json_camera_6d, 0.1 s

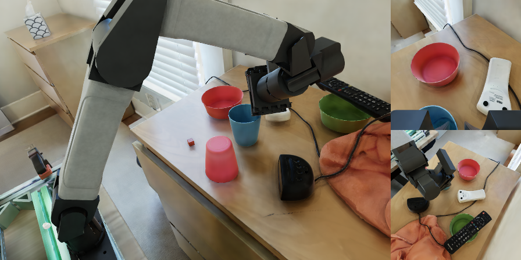R 150 -41 632, -10 1 99, 98 -14 10, 22. Camera 460, -16 -76 -63
{"arm": {"position": [0.150, -0.041, 0.632], "rotation": [-0.141, -0.990, -0.010, 0.984, -0.141, 0.104], "gripper": 0.022}}

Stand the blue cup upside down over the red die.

{"arm": {"position": [0.152, -0.042, 0.628], "rotation": [-0.144, -0.990, -0.002, 0.985, -0.143, 0.092], "gripper": 0.014}}
